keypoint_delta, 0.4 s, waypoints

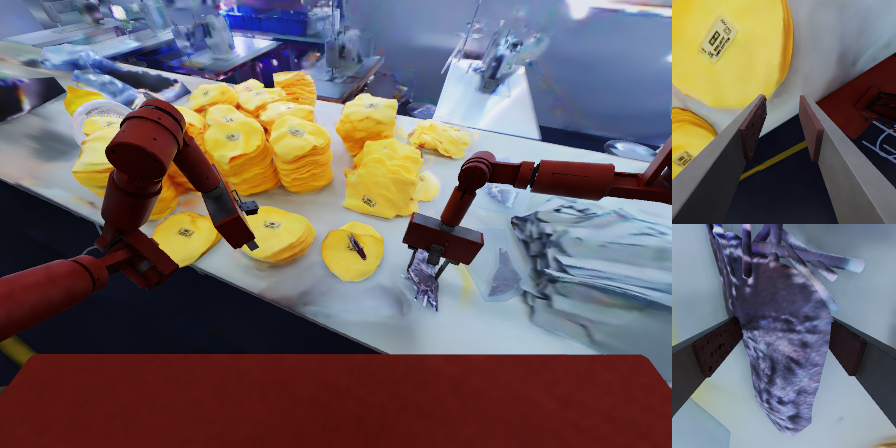R 244 586 300, -8 98 -18, -91 0 41, 69. L -205 449 311, 8 100 6, 54 0 -84, 29. Base. Head 0 52. Camera 611, 0 78 63, 100 0 0

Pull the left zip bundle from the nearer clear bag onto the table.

R501501500520500492482500509 L500500500497500504502500496 B500500500 E500499
